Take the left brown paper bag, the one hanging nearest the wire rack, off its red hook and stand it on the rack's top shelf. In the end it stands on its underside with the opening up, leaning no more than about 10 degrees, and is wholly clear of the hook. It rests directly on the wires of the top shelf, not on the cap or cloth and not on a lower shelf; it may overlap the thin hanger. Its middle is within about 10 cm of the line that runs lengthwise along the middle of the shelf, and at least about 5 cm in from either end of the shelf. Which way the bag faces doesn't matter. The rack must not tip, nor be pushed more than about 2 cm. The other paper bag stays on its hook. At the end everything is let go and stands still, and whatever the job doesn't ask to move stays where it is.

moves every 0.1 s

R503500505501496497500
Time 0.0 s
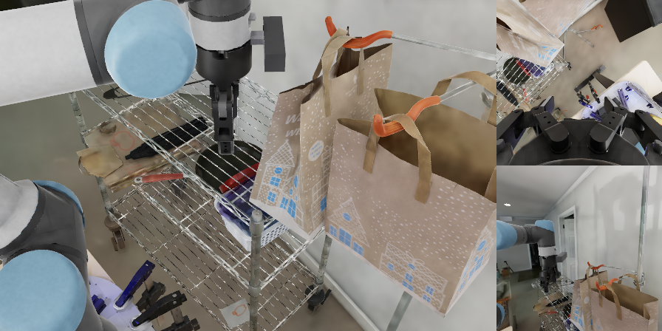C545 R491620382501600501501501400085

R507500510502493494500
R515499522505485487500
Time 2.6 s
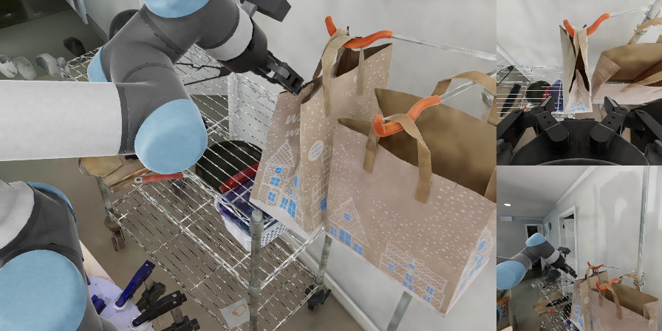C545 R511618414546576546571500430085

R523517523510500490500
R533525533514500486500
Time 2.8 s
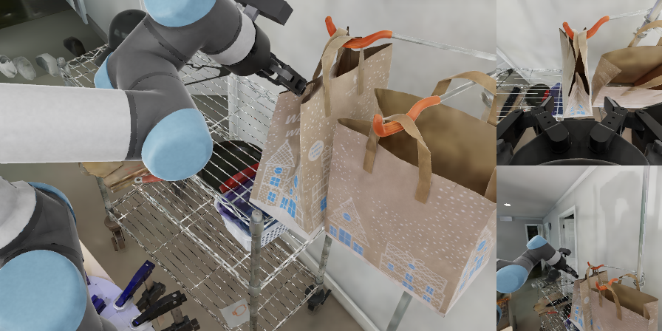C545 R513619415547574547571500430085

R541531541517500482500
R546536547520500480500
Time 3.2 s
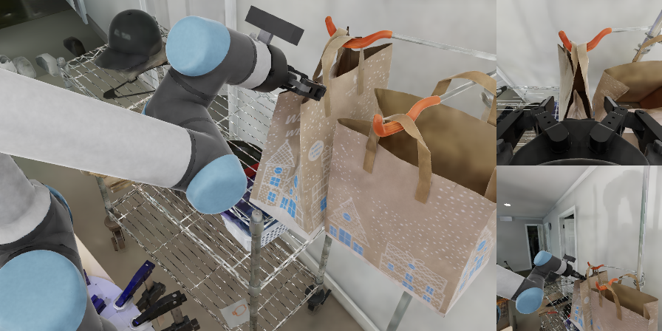C545 R525628427558557558571499429085

R532529534513500487500
R526524527510500491500
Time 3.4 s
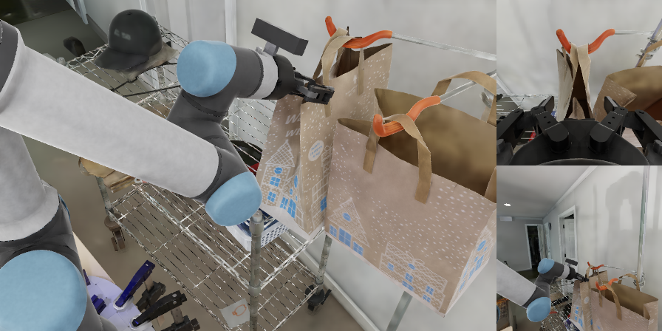C545 R529631431562550561571499429085

R517516518506500494500
R511509511504500497500
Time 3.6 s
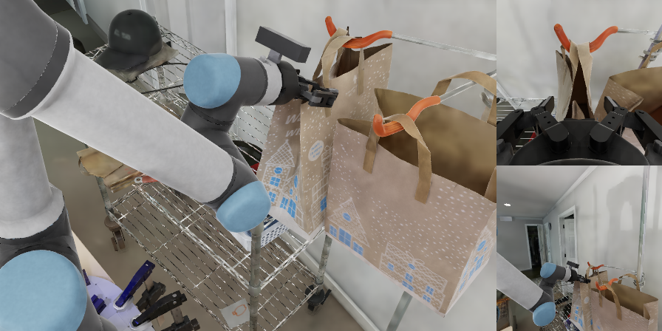C545 R531634433563547562571499429085

R507504506
R504501503
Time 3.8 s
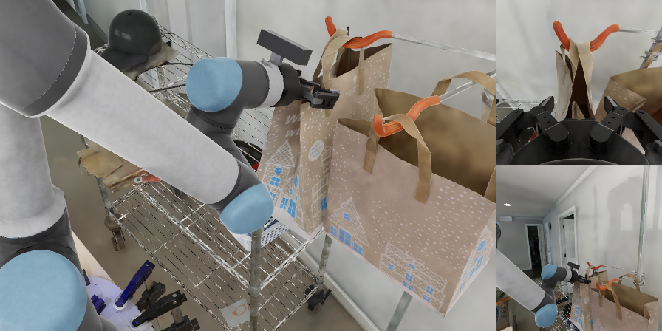C545 R532635435563546563571500429085

R503499502
R502498502
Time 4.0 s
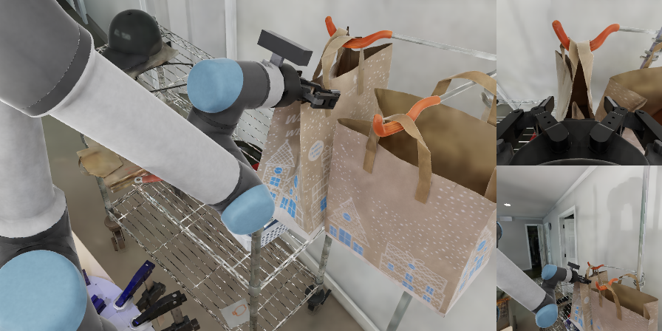C545 R532635435563545563571500429085

R502498501
R501498501
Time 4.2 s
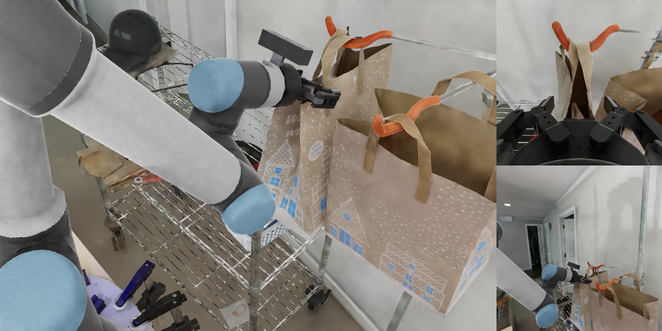C545 R532635435563545563571500429085

hold
hold
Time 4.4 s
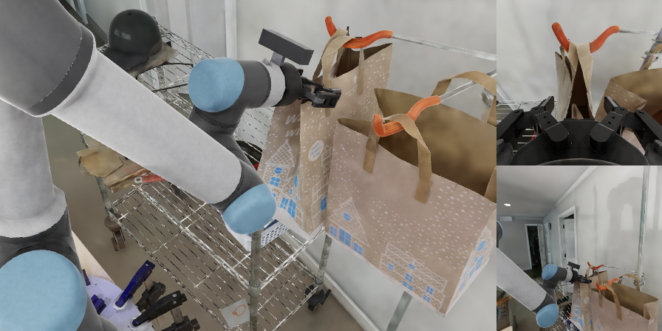C545 R533635435563545563571500429085

hold
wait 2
R499500499500500500460
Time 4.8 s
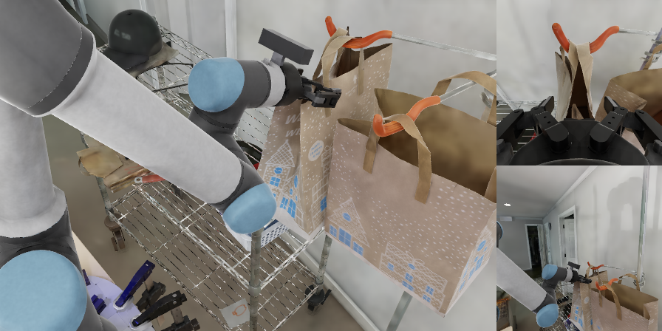C545 R533634435563545563571500429085

R499499499500500500460
R499499499500500500460
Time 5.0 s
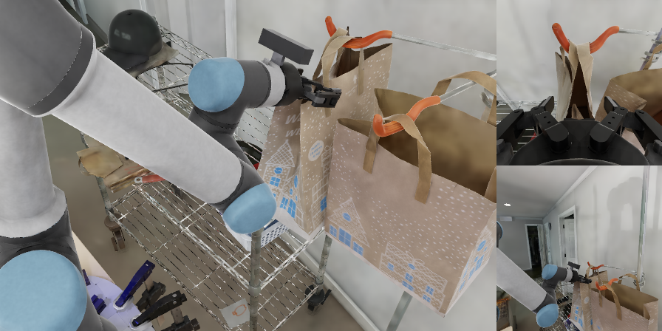C545 R532634435563545563571500429081

R498498498
R498499498500500500460
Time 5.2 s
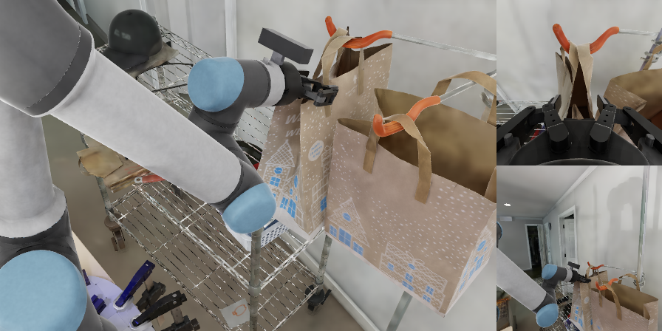C545 R532634435563545563571500429054

R499499498500500500460
R499499499500500500460
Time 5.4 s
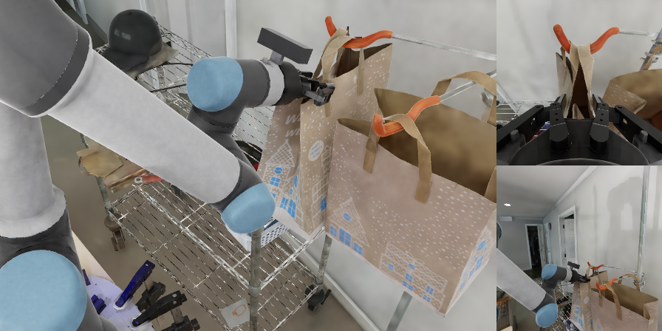C545 R532634435563545563571500429045

R500499499500500500460
R500493500501500502460
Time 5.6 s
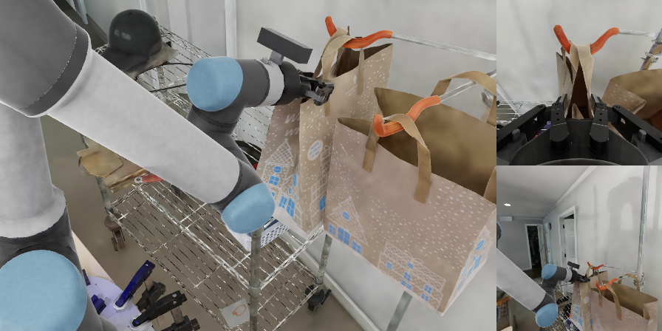C545 R532634435563545563571500430040

R499486501503500503460
R499481502505500505460
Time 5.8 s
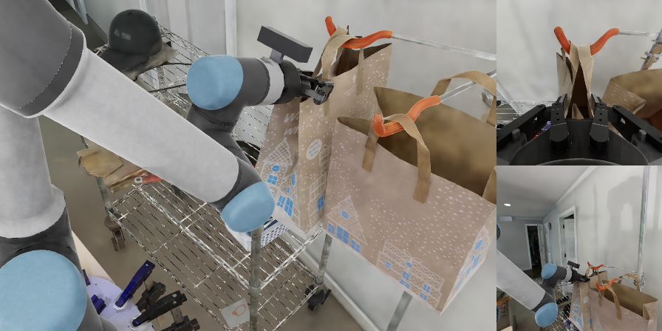C545 R532633435562545564571501430040

R499476502506500506490
R500480502505501505490
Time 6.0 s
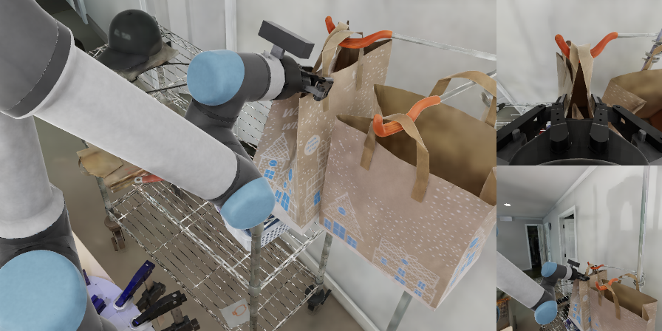C545 R531630435561545565571505430040

R500485501504501503490
R501491500
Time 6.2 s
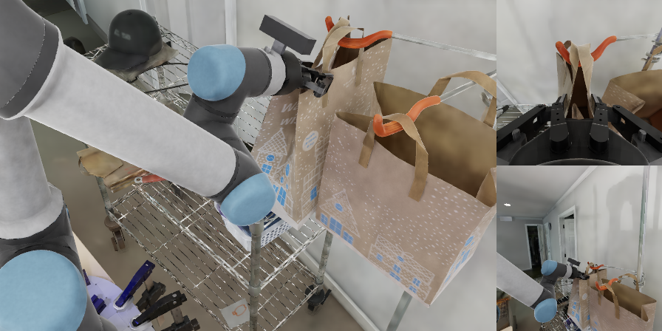C545 R531629436561545566571507430040

R502494500
R502496500
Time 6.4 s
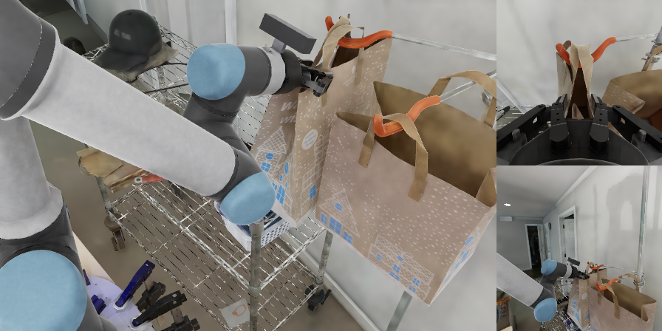C545 R531628436561545566571508430040

R502497500
R502498500
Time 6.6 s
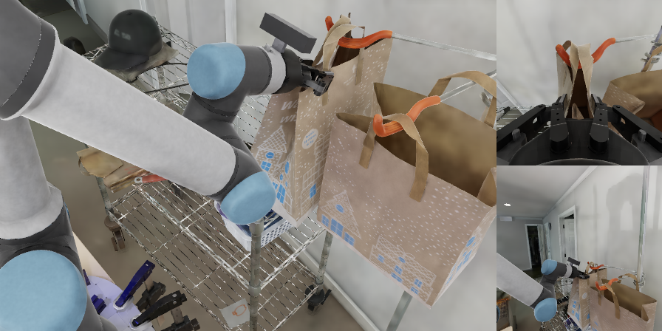C545 R531628436561545566570508429040

R501498500
R501499500
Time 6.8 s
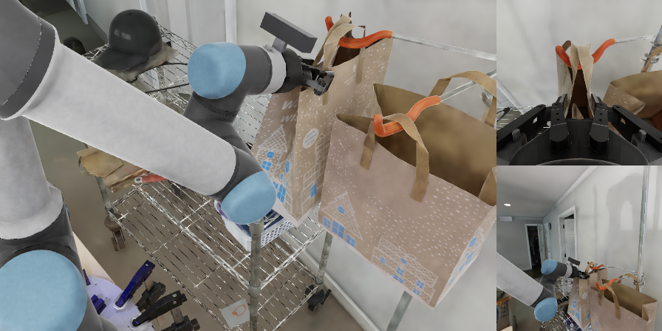C545 R531627436561544566570508429040

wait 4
R495497501502500502490
R491493503504500505490
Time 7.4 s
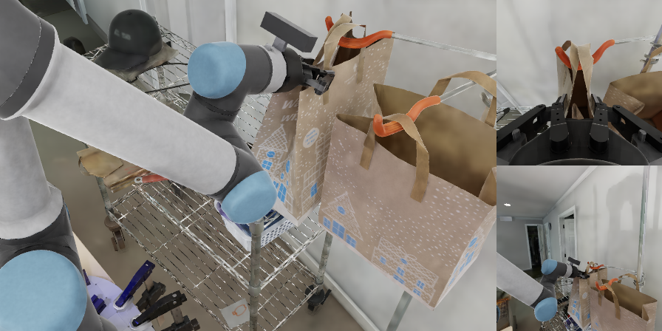C545 R531627436561544566570509429040

R485490505505500506490
R481489507506500507490
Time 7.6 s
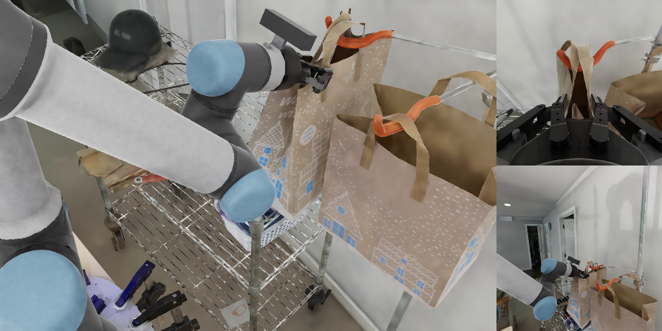C545 R530625436560544567570512429040

R478489509505500506490
R476490510503499504490
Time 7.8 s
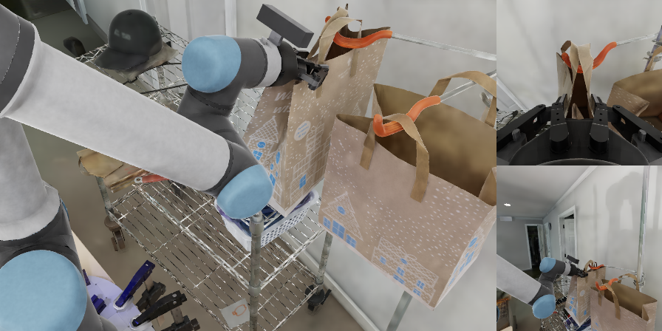C545 R528624437559544568569515430040

R474490510502499503490
R474491511
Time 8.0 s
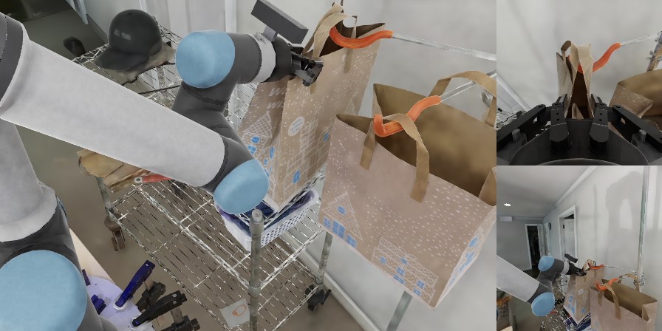C545 R525622438558544568569517430040

R467491519
R461492527
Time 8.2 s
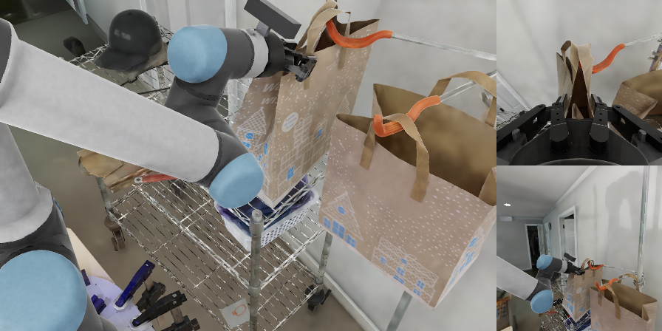C545 R522621440558544569569517430040

R453495542498500500490
R448497554497501499490
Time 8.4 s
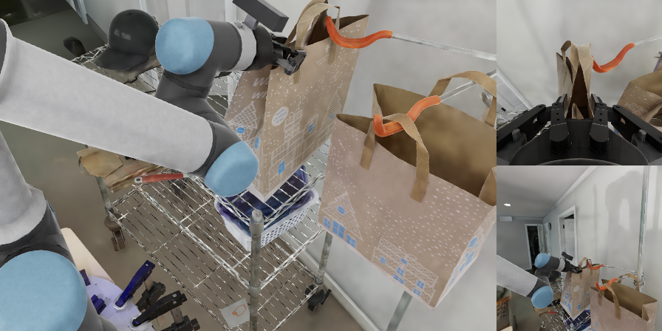C545 R518620443558544568569517430040

R446503568494503497490
R446509578492504495490
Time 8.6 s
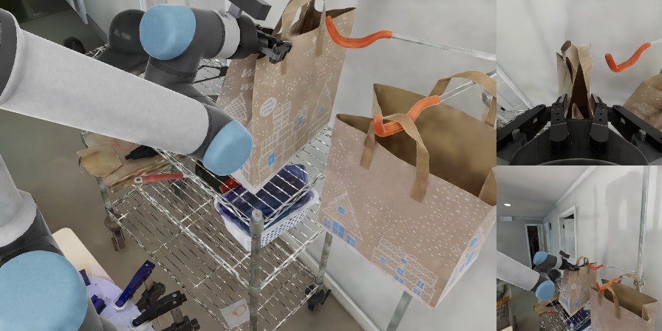C545 R511620452559545567569515429040

R446514584489505494490
R446517588488505493490
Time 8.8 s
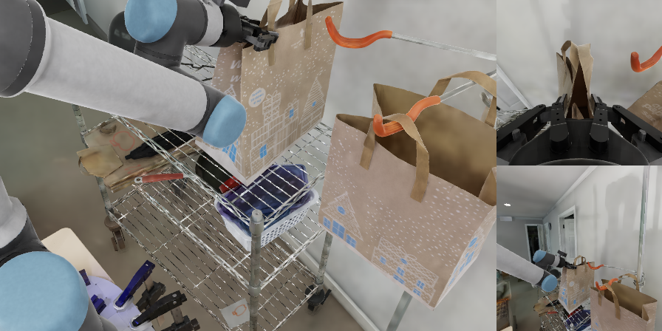C545 R505621462562546564568510427040

R450525583488505493490
R454532576489505493490
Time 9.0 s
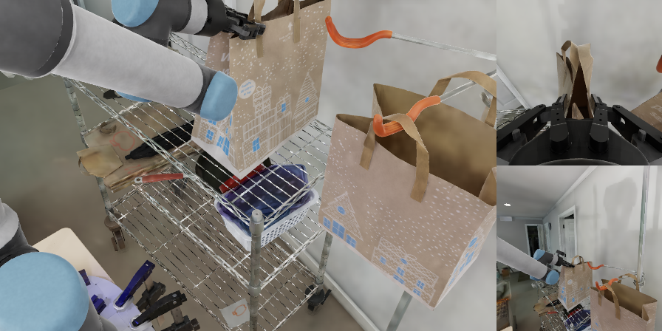C545 R501622469564547561566506425040

R463539559491504495490
R472543543493503496490
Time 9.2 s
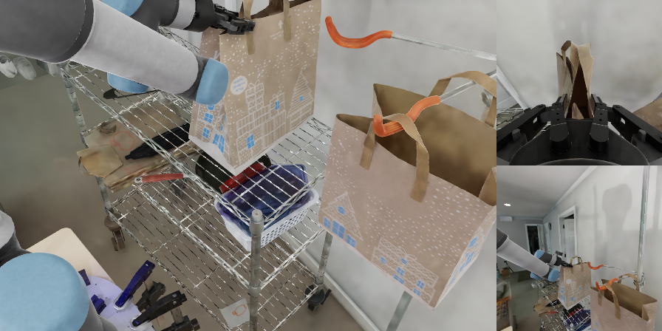C545 R495627480567548557565500424040

R481542527496501498490
R488539516497501499490
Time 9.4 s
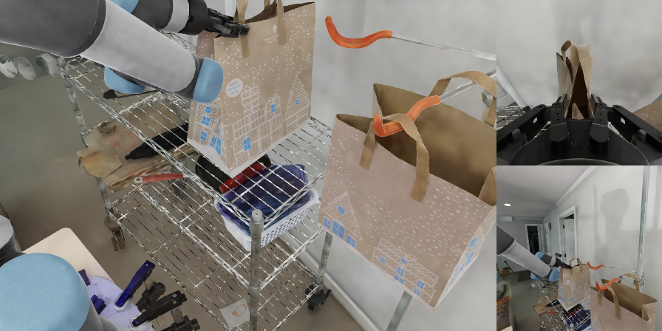C545 R493631483568548555564498423040

R493529509
R495520505
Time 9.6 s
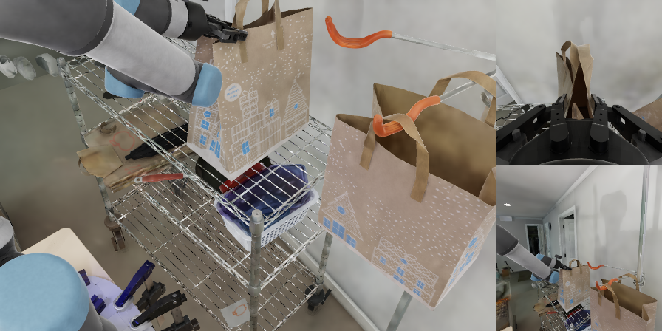C545 R492636485569548554564497423040

R497512503
R497507502
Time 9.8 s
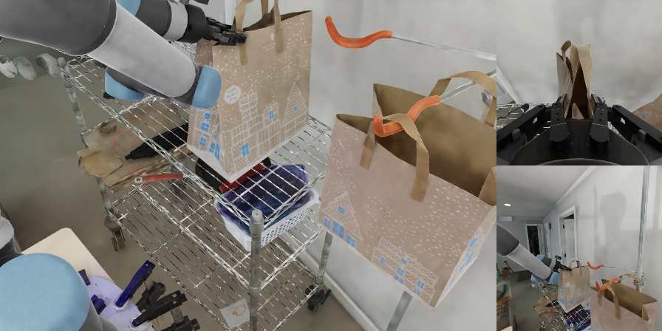C545 R492637485569548554563496423040

R498505502
R498504502
